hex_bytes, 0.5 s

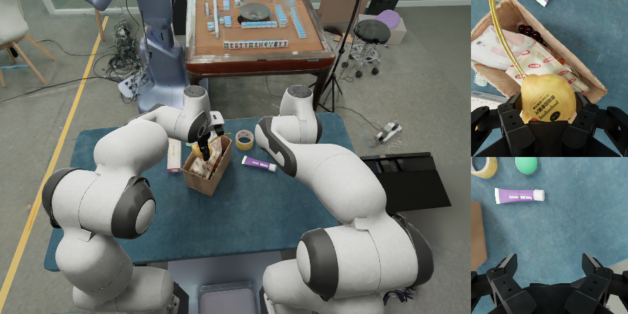R 182 862 576, 0 100 0, 93 0 -36, 85. L -124 928 645, -1 100 0, 33 0 -94, 66. Camera 1147, 1 83 55, 100 -1 0

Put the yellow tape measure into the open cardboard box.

8018017FC80080080000080280781C800800800AFB
